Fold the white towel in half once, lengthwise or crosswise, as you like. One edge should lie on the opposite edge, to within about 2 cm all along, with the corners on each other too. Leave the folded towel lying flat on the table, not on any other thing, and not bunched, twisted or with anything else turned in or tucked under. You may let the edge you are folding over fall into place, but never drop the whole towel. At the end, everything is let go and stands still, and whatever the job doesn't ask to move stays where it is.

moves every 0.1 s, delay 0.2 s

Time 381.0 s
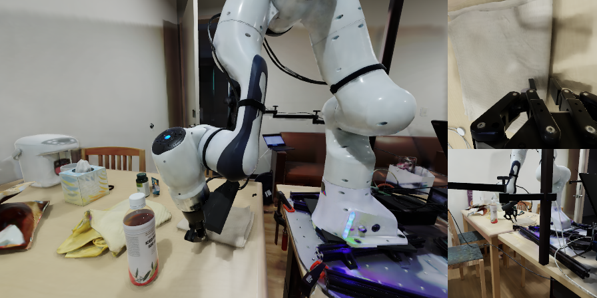C513 R493593364516591539465542416027e541435366

R500502500500500500476
R501502500500500499487
R502502500500501499491
R502502500500501499491
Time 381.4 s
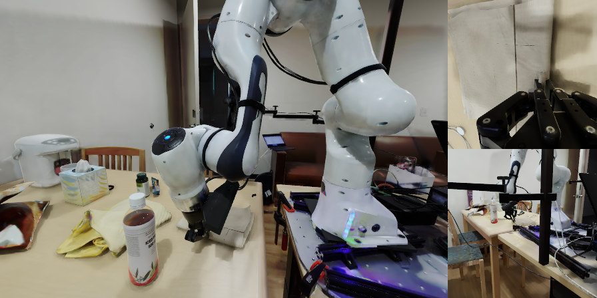C513 R492593364516591539465542416010e540435366

R502502500500501499491
R502502500
R502502500
R502501500
R502501500
R502501500
R502501500
R502501500
R502501500
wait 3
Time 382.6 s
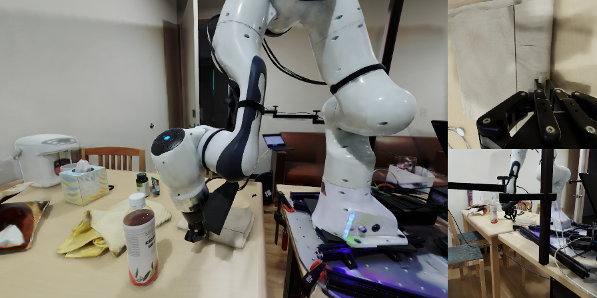C513 R492594364517591539464542417010e540435366

hold
R502492500496499501491
R502484500491499503491
R504470504484499507491
R505456508478498510491
R510445519476497513491
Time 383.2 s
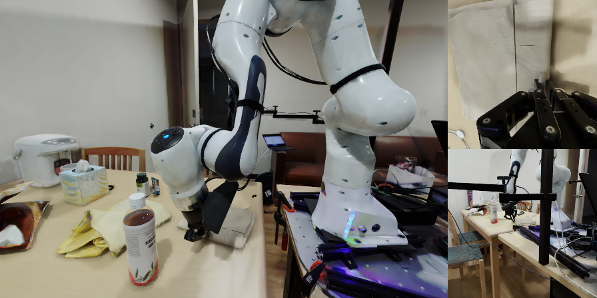C513 R492593364517592535462539416010e542434367

R513438527476496514491
R519441536478496516491
R523446540479495516491
R526456546480495517491e570476477
